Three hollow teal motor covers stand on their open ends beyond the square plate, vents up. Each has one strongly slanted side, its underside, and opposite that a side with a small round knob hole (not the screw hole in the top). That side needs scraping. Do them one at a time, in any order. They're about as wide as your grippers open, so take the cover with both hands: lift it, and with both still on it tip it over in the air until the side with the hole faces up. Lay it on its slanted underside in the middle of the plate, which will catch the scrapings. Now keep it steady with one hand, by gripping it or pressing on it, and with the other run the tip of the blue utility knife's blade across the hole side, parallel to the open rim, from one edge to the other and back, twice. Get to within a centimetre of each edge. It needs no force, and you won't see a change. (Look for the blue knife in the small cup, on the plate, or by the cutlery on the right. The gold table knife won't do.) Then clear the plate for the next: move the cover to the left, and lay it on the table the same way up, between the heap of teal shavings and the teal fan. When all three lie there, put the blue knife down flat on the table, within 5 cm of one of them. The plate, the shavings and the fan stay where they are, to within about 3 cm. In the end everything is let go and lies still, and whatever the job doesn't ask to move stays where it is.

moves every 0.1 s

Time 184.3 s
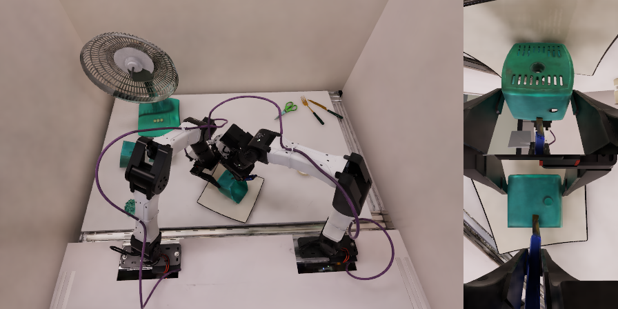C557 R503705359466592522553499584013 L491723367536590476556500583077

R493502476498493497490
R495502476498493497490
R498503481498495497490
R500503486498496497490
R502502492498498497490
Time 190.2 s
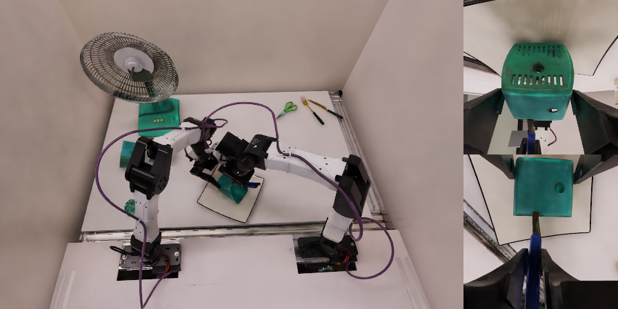C557 R504705354473594522550494587013 L491723367536590475556500583077

R489499500497499506490
R494499508497502506490
R498498517498505506490
R501498521499507506490
R503498523500507505490
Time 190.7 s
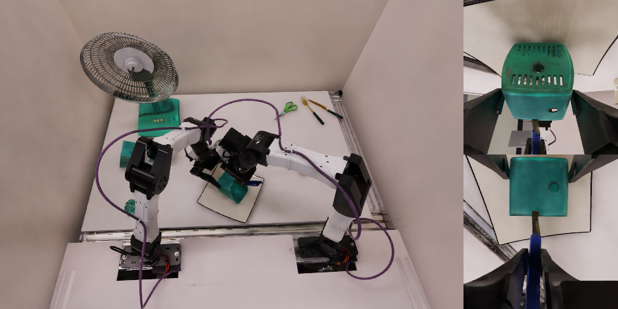C557 R506705357472594520553498585013 L491723367536590475556500583077

R501498520501506505490
R499498517501505505490
R497498514501504504490
R497498513501503504490
R496498513501503504490
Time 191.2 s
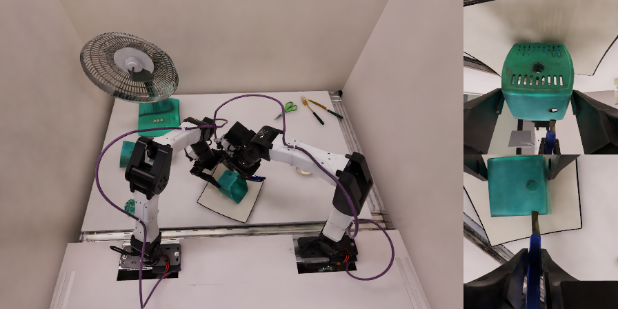C557 R509705361473594521558499581013 L491723367536590475556500583077

R496498512502503504490
R495498512502503504490
R495498512502503504490
R494498512502502505490
R492497511503502505490
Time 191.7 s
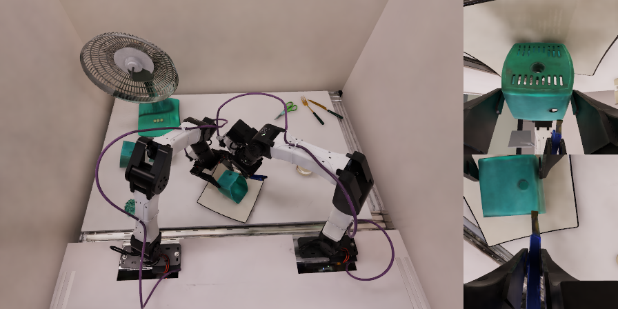C557 R511706362474594521560499580013 L491723367536590475556500583077

R491497510503501505490
R490498508503500505490
R489498508503500505490
R489498508503500505490
R489497508503500505490
R490498507503500505490
R491498507502500504490
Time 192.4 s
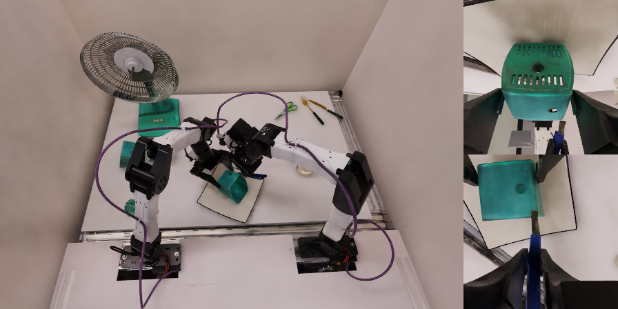C557 R510705364472593523561499579013 L491723367536590475556500583077

R493498505501500503490
R496499502
R498500501
hold
hold
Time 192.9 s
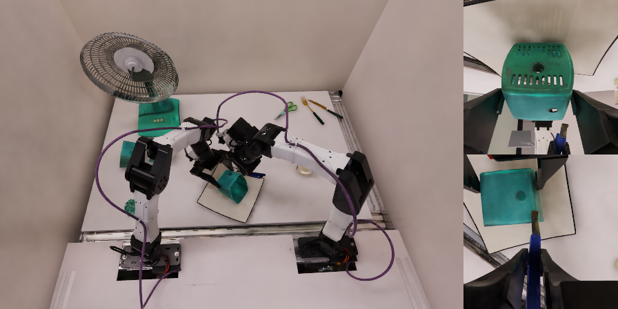C557 R509705365470592524561499579013 L491723367536590475556500583077

hold
R498503499
R497506499
R496509499
R497510498
R498509497
R500509496
R501509496
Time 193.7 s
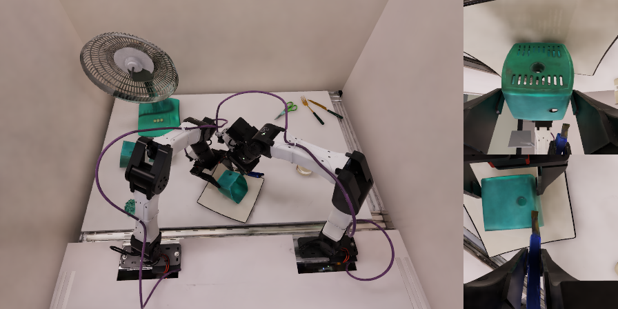C557 R508705366469592525561499579013 L491723367536590475556500583077

R501509496
R502509496
R502508496
R501505497
R500501498
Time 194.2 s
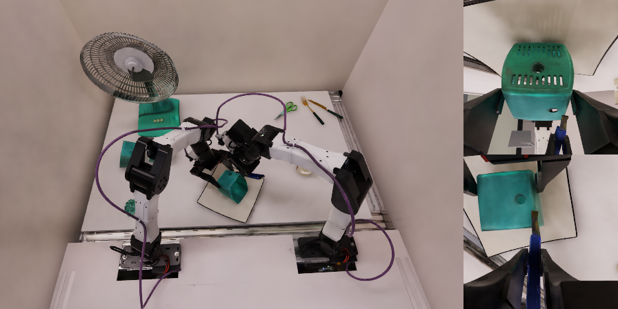C557 R508707365471593524561499579013 L491723367536590475556500583077

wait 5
R501500498
R503500497499500499490
R499500492499498499490
R494500487500496499490
R489500481500494499490
R487500478500492499490
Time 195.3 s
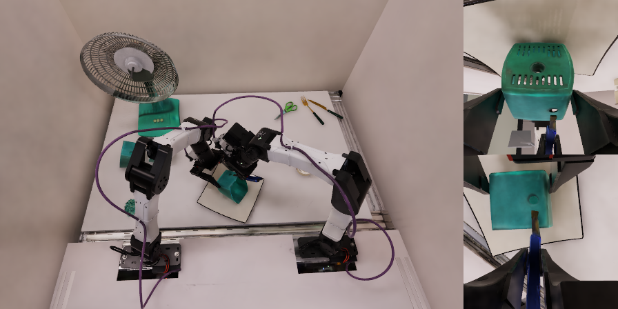C557 R505708361470593522558499582013 L491723367536590475556500583077

R488500478500493499490
R491500481500494499490
R494500485500495499490
R496500488499496499490
R498500490499497499490
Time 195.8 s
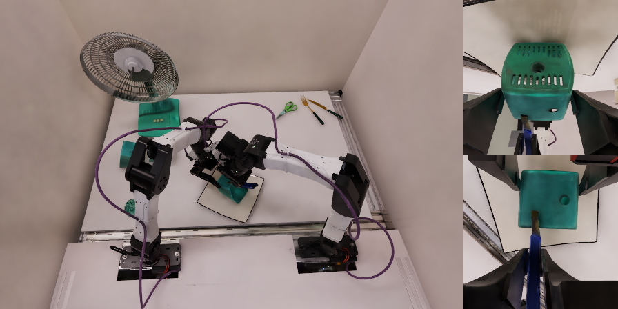C557 R501707355468593520551499586013 L491723367536590475556500583077

R499500490499497499490
R499500490499497498490
R500500492499497498490
R501501492
R502501493
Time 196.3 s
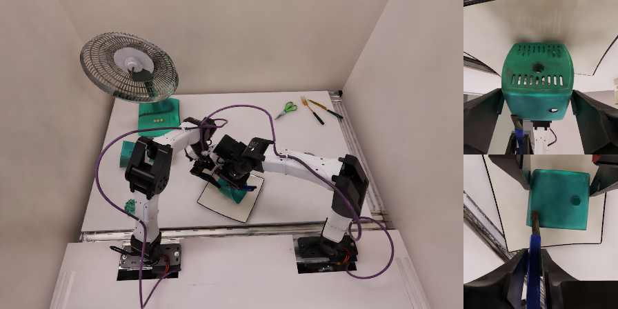C557 R500707352467593519548499588013 L491723367536590475556500583077

R501500495500498499490
R501500497
R502500498
R503500499
R503500499
R503500499
R503500499
R503500499
R503500499
R502500499
R502500499
hold
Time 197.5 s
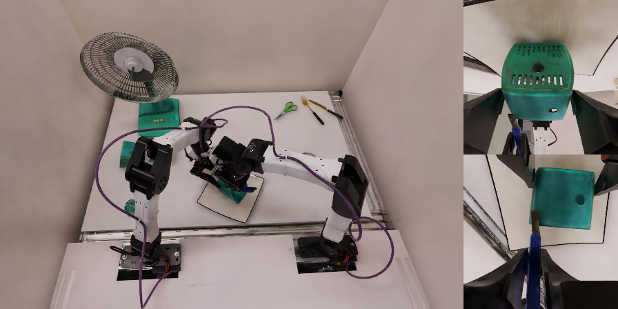C557 R500708351468593518547499588013 L491723367536590475556500583077

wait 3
R501499500
R503500499499500499490
R505500505500502499490
R508500511500504500490
R512499519500507500490
R515499524500509500490
R519499529501510500490
R522499533503512498490
